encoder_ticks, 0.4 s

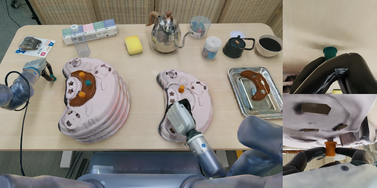R joints 41 -128 -34 -60 -51 104 -90, 336 -155 52, 69 -42 -58, 59 80 12, 16, tips 3 100 108, -10 116 139, -19 80 94, -33 81 77, -49 81 65. L joints -41 -95 -15 -44 27 29 23, 505 416 17, 16 -44 -88, 94 34 0, 17, tips 12 97 108, 35 114 136, 34 77 90, 45 78 69, 61 79 61. Camera 4 4 700, 52 1 -86, 1 -100 -1
2513,592,1664,1364,1471,3234,1029,16,3,100,108,-10,116,139,-19,80,94,-33,81,77,-49,81,65,1582,969,1882,1550,2350,2382,2311,17,12,97,108,35,114,136,34,77,90,45,78,69,61,79,61

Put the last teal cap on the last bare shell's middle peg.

2513,595,1666,1361,1468,3234,1027,36,3,100,108,-10,116,139,-19,80,94,-33,81,77,-49,81,65,1580,1000,1884,1502,2322,2396,2336,0,12,97,108,35,114,136,34,77,90,45,78,69,61,79,61
